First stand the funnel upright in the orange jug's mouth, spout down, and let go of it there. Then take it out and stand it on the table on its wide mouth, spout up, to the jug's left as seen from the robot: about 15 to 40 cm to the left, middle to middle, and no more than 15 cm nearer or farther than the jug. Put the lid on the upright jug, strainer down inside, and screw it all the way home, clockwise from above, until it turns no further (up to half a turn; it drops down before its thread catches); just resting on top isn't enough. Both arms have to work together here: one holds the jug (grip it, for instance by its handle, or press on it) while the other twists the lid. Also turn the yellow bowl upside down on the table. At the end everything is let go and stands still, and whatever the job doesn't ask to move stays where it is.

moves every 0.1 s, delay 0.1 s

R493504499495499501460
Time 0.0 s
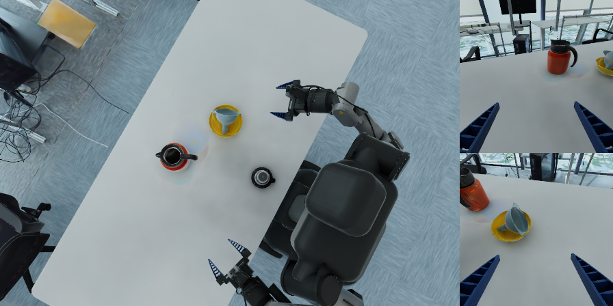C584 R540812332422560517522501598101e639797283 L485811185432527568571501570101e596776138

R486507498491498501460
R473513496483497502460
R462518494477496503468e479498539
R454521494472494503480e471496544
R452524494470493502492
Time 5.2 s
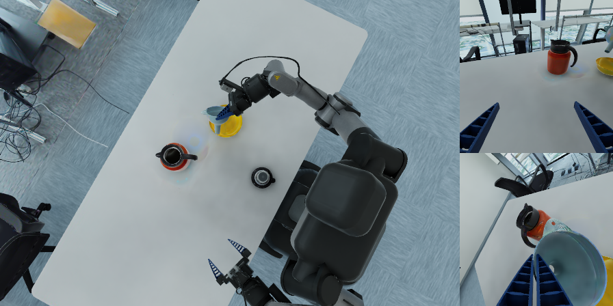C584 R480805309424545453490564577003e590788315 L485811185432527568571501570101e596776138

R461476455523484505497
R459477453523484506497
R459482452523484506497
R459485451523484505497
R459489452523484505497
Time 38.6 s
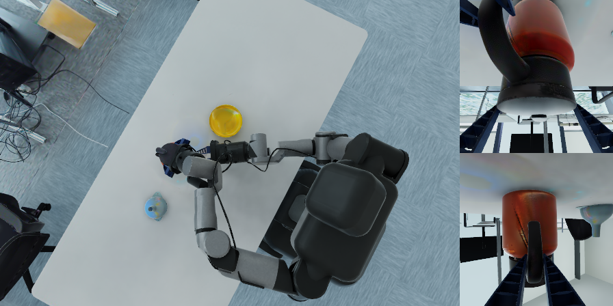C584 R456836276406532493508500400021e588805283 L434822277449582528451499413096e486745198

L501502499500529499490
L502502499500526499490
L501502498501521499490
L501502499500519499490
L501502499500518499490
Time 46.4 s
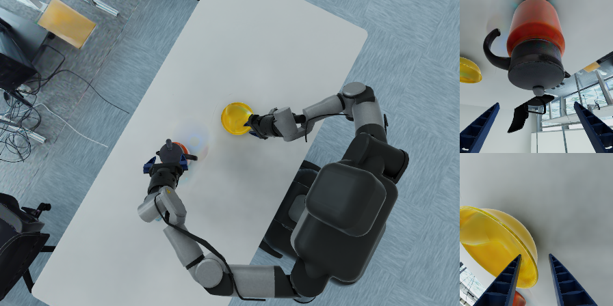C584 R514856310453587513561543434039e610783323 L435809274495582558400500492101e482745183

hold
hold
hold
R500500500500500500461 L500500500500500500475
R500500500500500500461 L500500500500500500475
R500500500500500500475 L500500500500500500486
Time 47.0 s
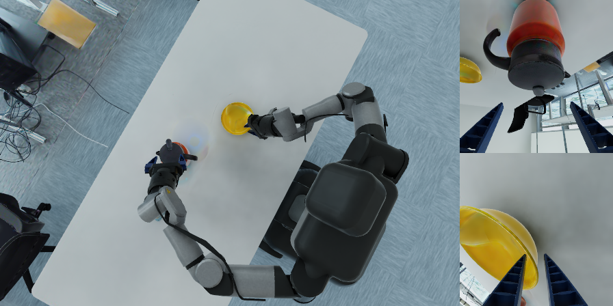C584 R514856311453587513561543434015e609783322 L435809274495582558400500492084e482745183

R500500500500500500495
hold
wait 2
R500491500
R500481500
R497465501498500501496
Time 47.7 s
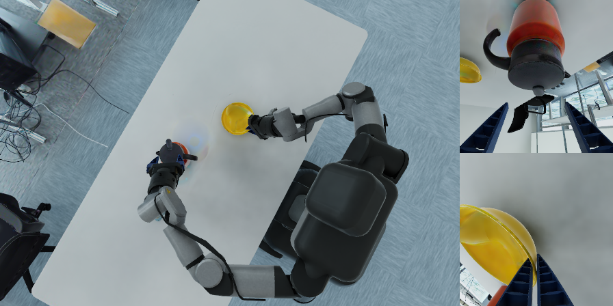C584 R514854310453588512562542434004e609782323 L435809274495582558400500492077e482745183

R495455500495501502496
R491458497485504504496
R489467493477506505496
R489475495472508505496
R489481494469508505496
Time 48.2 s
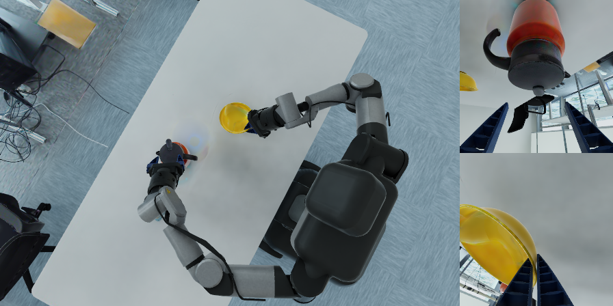C584 R511837305450586490557524421004e611775328 L435809274495582558400500492077e482745183

R489483495468509505496
R489483494468509504496
R489483492468509504496
R488483491467509505496
R488484491467509505496
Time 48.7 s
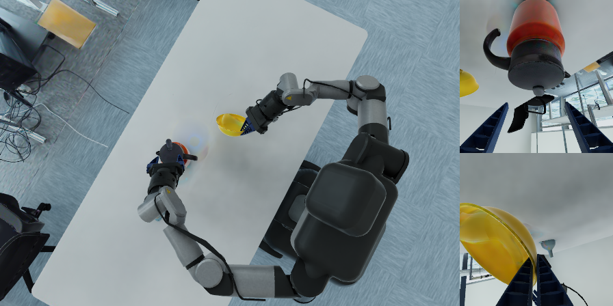C584 R506827299439563452545477414004e614778326 L435809274495582558400500492077e482746183

R489484491466509504496
R489483490466509504496 L510501499502501497500
R488484491467508504496 L520501499504503493500
R489484490467508505496 L537504497507505487500
R488483490466508505496 L550504496509507483500
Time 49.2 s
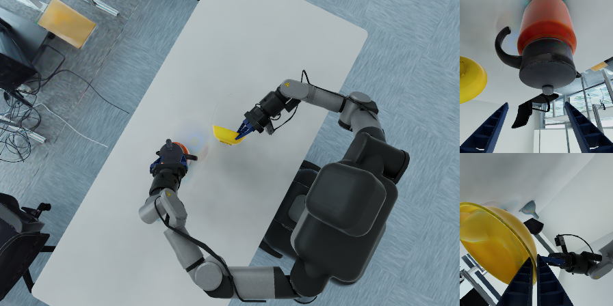C584 R500818293427521435537432437004e611791314 L442808274503579561400507495077e482747180

R489483489466508504496 L558505494510509481500
R489483490467508504496e489524459 L562505495510509479500
R492486491472506504496e490520461 L554505495509508482500
R493488494477506504496 L544504496508507485500e508528489
R495491497484504502496 L530502497505504489500e507523494
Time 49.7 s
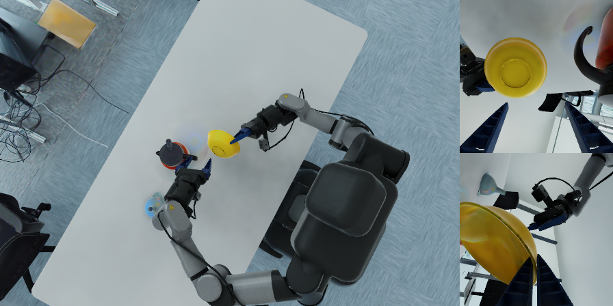C584 R495810288419481444538410477004e606802297 L470810273536561570408537514077e484757170

R497495497489502501496 L520502499503502493500
R498497500495501501496 L510501500502501497500
L505501500
R500498501
R500498501
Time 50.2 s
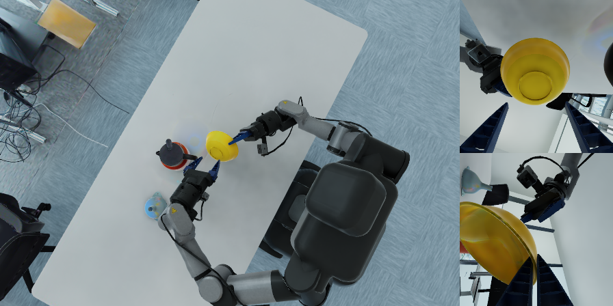C584 R494809287418472450538408488004e605804292 L477810272543555572412544518077e486763169

R500498501
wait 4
L504506504
L509511509499501500500
L510514511
L507512511
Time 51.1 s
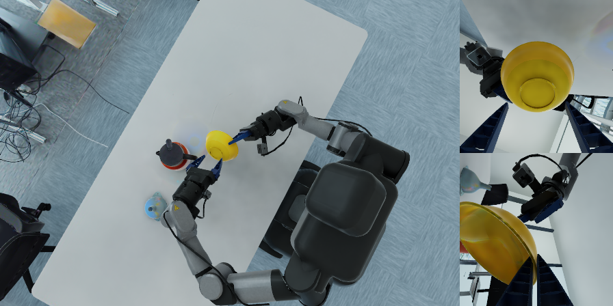C584 R494808287418472450539409488004e604804292 L479813274544555571413545519077e486764170

L505509510
L505508509
L501505505
L499502502
L498501500
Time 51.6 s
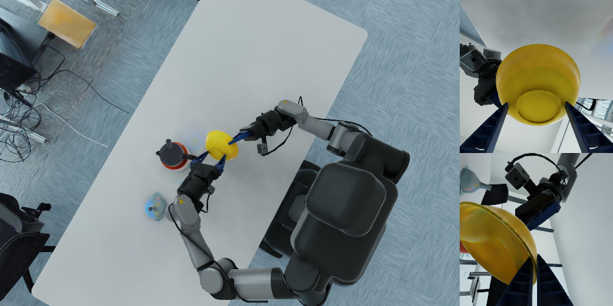C584 R494808287418472450539409488004e604804292 L482817278544555571413545519077e487766173

hold
hold
L499501500499500501463
L499500500499500500463
L500499500500500500477
L500499500500500500481
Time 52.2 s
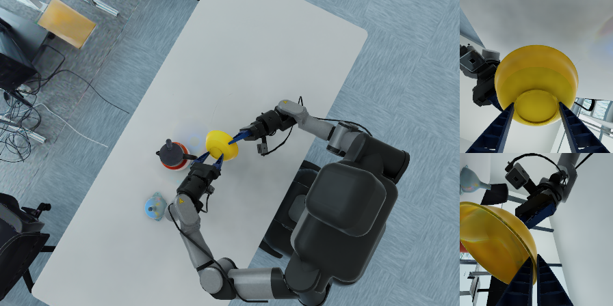C584 R494808287418472450539409488004e604804292 L482817278544556571412544519059e487766173

L500499500500500500481
L500500500500500500481
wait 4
R500500500500500500531
R500500500500500500531
R500500500500500500523
R500500500500500500506
hold
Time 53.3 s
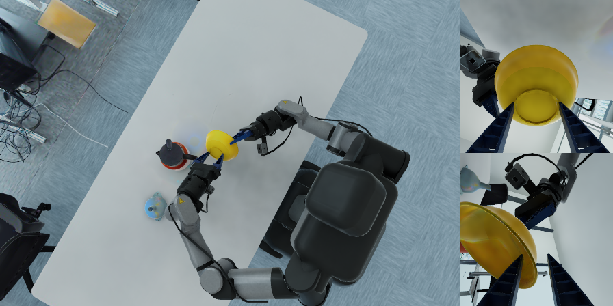C584 R494808287418472450539409488034e605804292 L482817278544556571412544519059e487766173

hold
hold
R507503504
R513505508
R523509516
R531511521
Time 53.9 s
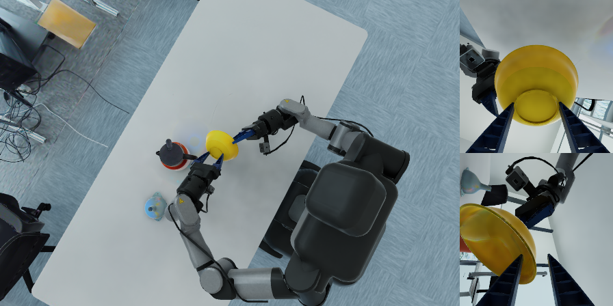C584 R497809288419471449539409488034e606804293 L482817278544556571412544519059e487766174

R531513522 L501503500496500503490
R528512519 L501507500493501506490
R519508514 L502512500487503511490
R513506510 L502517499481504515490
R506502506 L504518500478506519490
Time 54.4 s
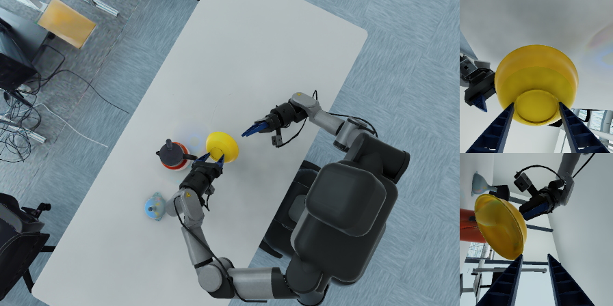C584 R510813296419472449539409488034e611802295 L482821278538571560408538514059e485761177

R503501503 L504520500475506520490e499478540
R501500502 L505521500475507520490e505483548
L505520501476507520490
L503523500477506519490
L502525501479505518490
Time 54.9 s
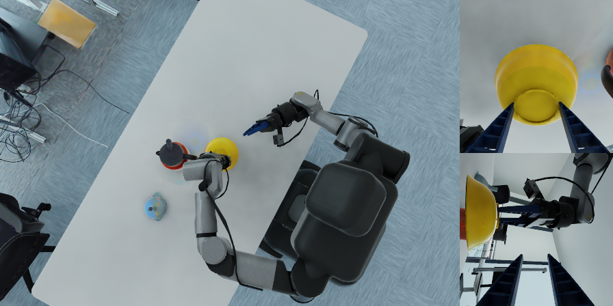C584 R511814297418472449539409488034e612802296 L484833277512597519401510512059e487751198

L500530500487503511490
L500533501495501504490
Re504498504 L498530498
Re504498504 L501523498
R500502498 L499516499
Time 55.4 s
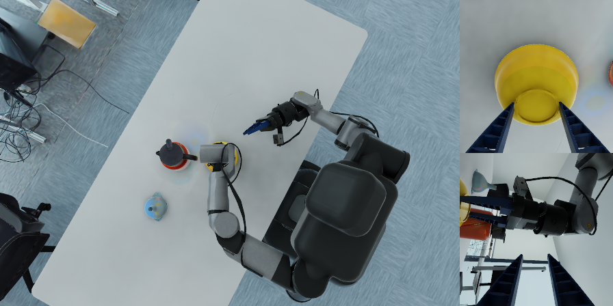C584 R511813298418471450539409488034e612802297 L485847277500600503401500515059e494755212

L499513499
L499507500
L499503500
hold
hold
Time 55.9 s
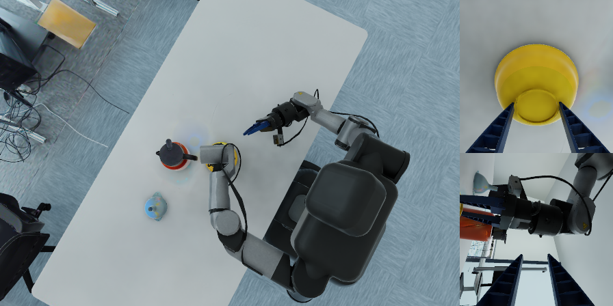C584 R511814297418472450539409488034e613802297 L485850277500600503401500514059e495757213

hold
hold
L500501499500501500518
L500500499500501500518
L500500500500500500514
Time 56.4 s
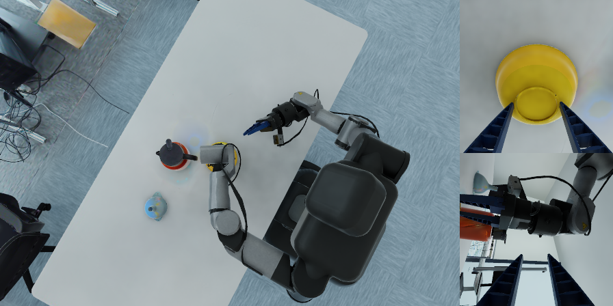C584 R511814297418472450539409488034e613802297 L485851277500600503401500515068e496757213

hold
hold
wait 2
L500493500
L500485500
L499472500
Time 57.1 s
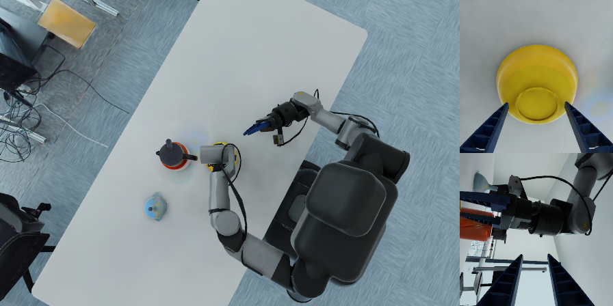C584 R511814297418472450539409488034e613802297 L485849277500600502401500515076e495756213

L500463500
L500463501
L500467501
L500477500
L499484500e498482500
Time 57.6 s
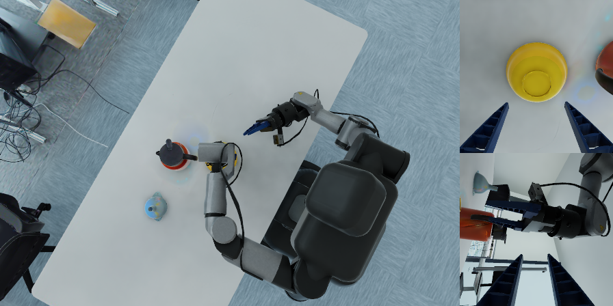C584 R511814297418472450539409488034e613802297 L485834276500600503401500515076e492748210

L500492500e499487501
L498496500
hold
hold
hold
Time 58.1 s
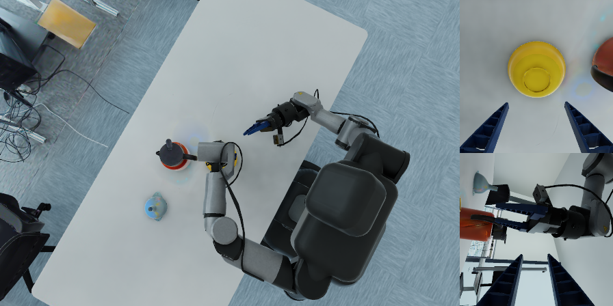C584 R511814297418472450539409488034e613802297 L485831277500600503401500515076e491744210

hold
hold
hold
hold
hold
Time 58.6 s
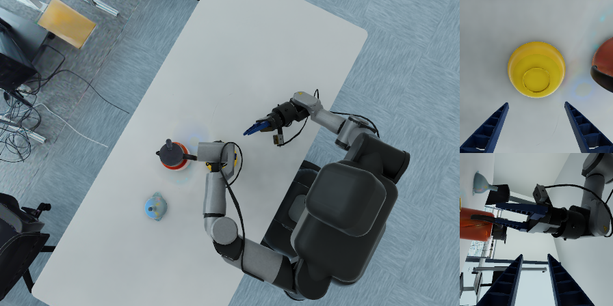C584 R511814297418472450539409488034e613802297 L485831276500600503401500515076e491744210

hold
hold
hold
hold
hold
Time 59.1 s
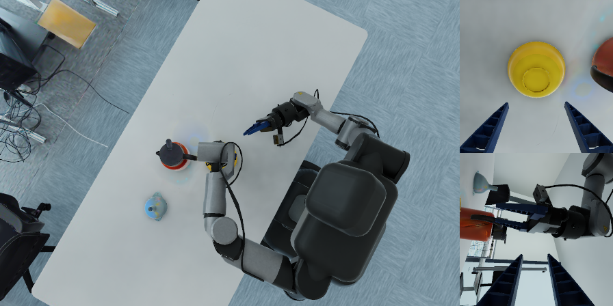C584 R511814297418472450539409488034e613802297 L485831276500600503401500515076e491744210

done
